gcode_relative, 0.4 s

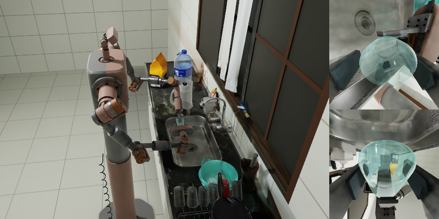R 464 95 165, 10 95 -29, -99 7 -11, 51. L 462 118 179, -1 -70 -71, -14 -70 70, 66. Camera 111 -1550 1445, 12 82 -56, 99 -14 0

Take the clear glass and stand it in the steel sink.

T1 G91 G1 X0.0 Y0.0 Z0.0 A0.0 B0.0 C0.0 S45.9
T2 G91 G1 X0.1 Y-2.7 Z-3.5 A0.0 B0.0 C0.0 S63.6
